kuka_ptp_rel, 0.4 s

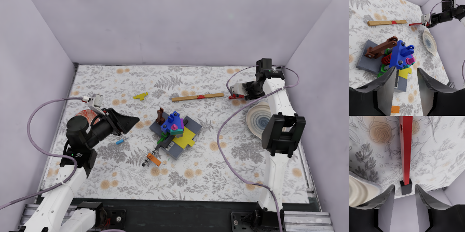R joints -4 147 133 -59 1 -103, 573 -379 52, 31 -4 -95, 94 16 31, 31. L joints -2 64 36 15 37 -39, 328 172 235, 76 -63 -18, -35 -62 71, 34. Camera -5 10 909, 46 2 -89, 2 -100 0

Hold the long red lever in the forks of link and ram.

R: PTP_REL {A1 -0.19, A2 2.25, A3 0.95, A4 1.07, A5 -0.42, A6 0.42}
R: GRIP(30.5)
L: GRIP(34.4)
